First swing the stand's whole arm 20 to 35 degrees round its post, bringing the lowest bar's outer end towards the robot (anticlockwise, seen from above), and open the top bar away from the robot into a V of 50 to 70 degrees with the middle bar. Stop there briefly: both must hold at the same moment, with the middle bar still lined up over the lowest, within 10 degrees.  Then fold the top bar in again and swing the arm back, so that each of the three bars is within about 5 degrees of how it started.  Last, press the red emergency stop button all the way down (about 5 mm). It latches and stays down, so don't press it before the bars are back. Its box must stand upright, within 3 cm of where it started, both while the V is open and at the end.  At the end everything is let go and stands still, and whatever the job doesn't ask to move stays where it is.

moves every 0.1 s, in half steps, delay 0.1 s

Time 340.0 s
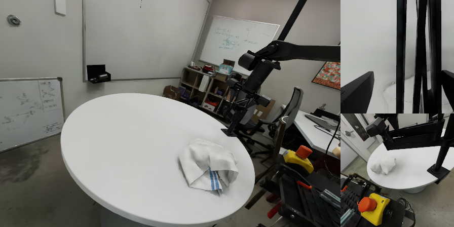C524 R586538398492598517573517434059

R471500525511516512500
R473498527511516514500
R474498529511514514500
R474498531510514514500
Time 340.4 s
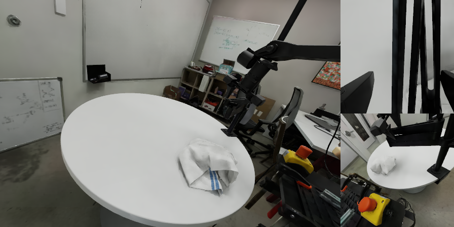C524 R582537403487596525564527428059

R476498530510516514500
R478498530510516514500
R478498530511514514500
R481498531510514514500
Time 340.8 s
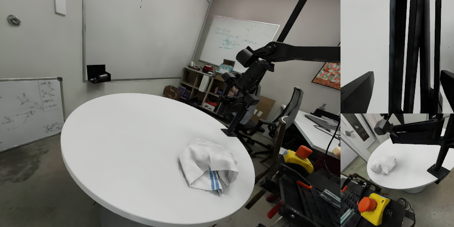C524 R578536408482593532553537424059

R483496533510514514500
R483498533509514512500
R483498533509514512500
R495496512505504505500
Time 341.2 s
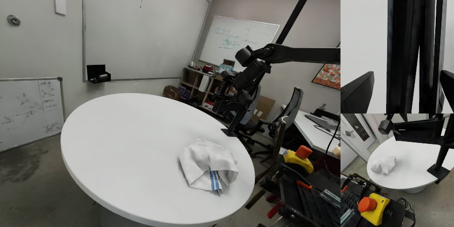C524 R575536413478590539542545421059

R504494493501494496500
R507494484498490492500
R504492489499492494500
R505486488
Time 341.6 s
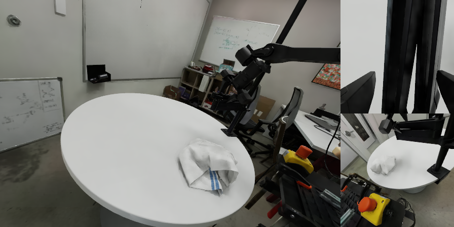C524 R575535412479590538547544423056

R507476488
R505476488
R505478488
R506478490
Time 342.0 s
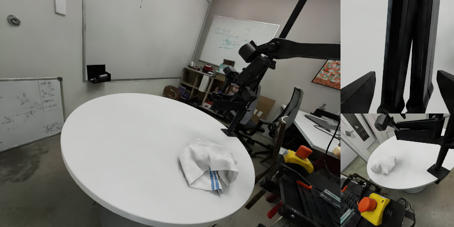C524 R576530410479590538547544423056

R508476490
R505474488500500502500
R504484493
R501494498
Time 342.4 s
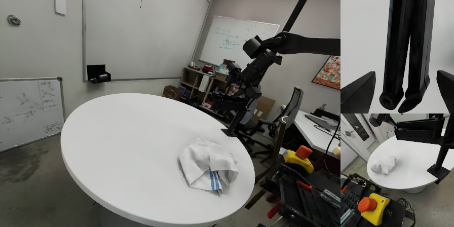C524 R578526408478590539547544424056

hold
hold
hold
hold
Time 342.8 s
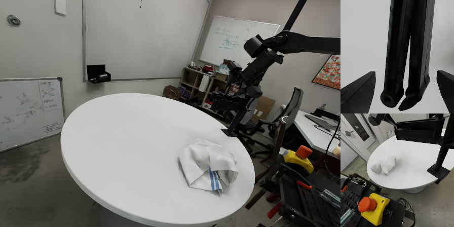C524 R578526408478590539547544424056

R508502498500502500500
R534506496495508497500
R565506487491514496500
R595510477487520497500
R617514466485524495500
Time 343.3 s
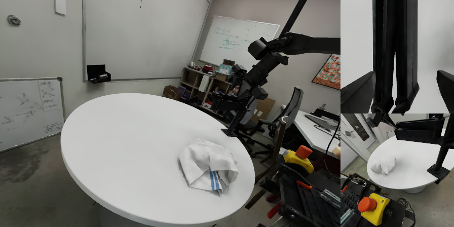C524 R589527405483592535541539418056

R632518450482530494500
R641520434480532494500
R640526415476534495500
R635530400477536497500
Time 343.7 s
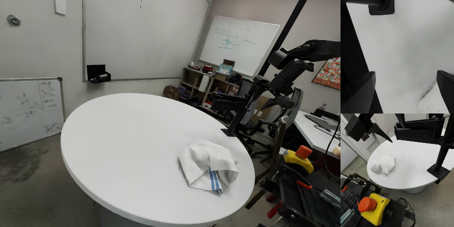C524 R617531394493597525523526406056

R624532389477536497500
R606532384477534499500
R588534387479530499500
R569532393482528500500
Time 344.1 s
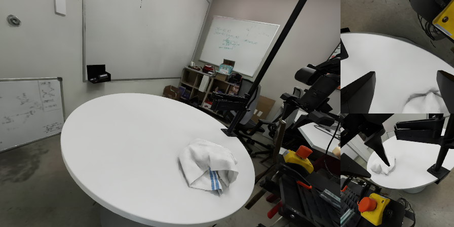C524 R639537371499599511500511401056

R553528409485524499500
R535520432490516500500
R519512459494510501500
R506506482
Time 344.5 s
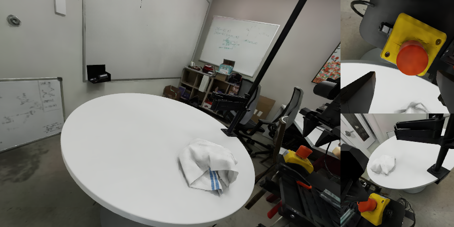C524 R648541357500600503487503401056

R501500496
hold
hold
hold
R496506501500500500460
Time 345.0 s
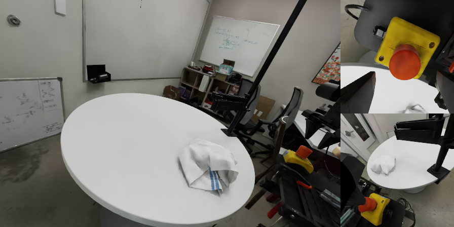C524 R648541356500600503487503401056

R493512504500498500460
R494518501498500500460
R498520499498500500481
R500520500
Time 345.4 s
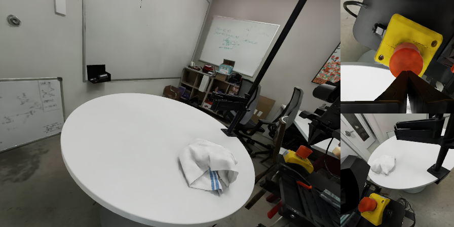C524 R647544357499600502487502401000

R502520500
R500516500
R500512498
R500510500
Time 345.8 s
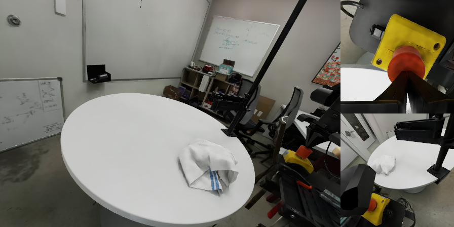C524 R647546357499600503487502401000

R500512500
R500514498
R499518496
R501518498
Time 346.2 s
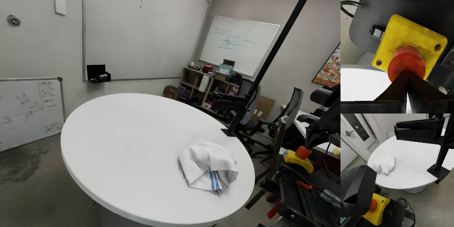C524 R647548357499600503487503401000

R500518498
R501514496
R499512496
R500496498
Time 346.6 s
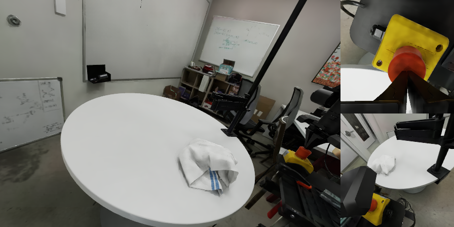C524 R647548357499600504487504401000

R500486498
R502480500
R500476500500500498540
R500472500500500498540
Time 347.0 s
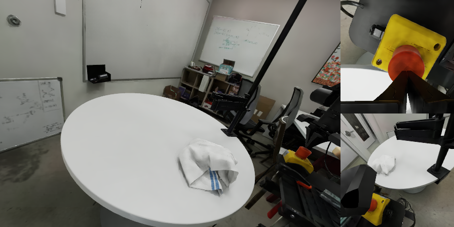C524 R647545357499600502487502401009

R500472500500500500535
R502472500500500500540
R500472500500500500540
R500472500500500500530
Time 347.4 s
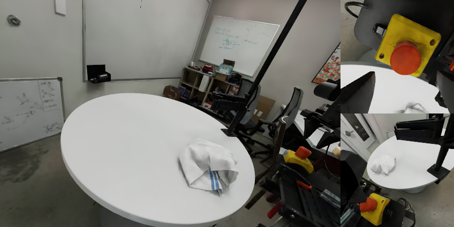C524 R647539357500600502487502401078

R500472500500500500508
R500472500
R500472500
R500484500
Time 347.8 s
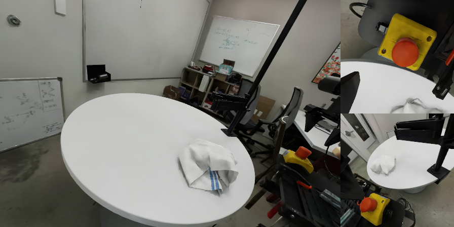C524 R647534357500600502487502401085

R500496500
hold
hold
hold
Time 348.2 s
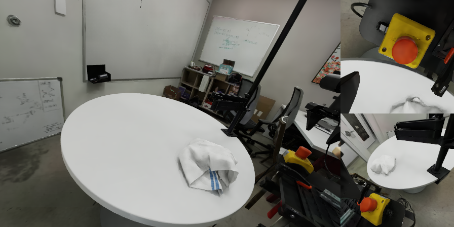C524 R647533357500600502487502401085

hold
hold
hold
hold
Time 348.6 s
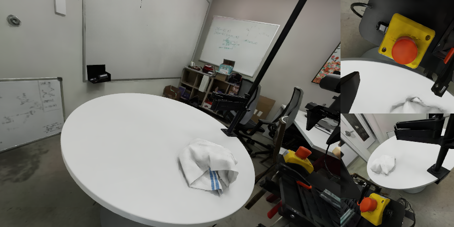C524 R647533357500600502487502401085

hold
hold
hold
hold
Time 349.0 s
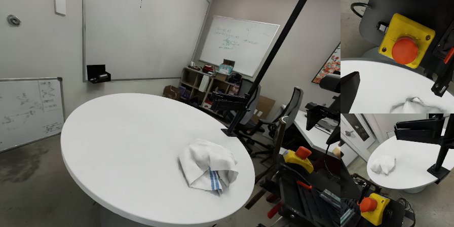C524 R647533357500600502487502401085

hold
hold
hold
hold
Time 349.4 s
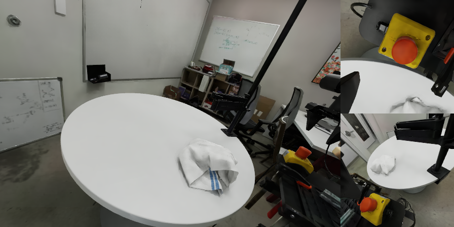C524 R647533357500600502487502401085

done
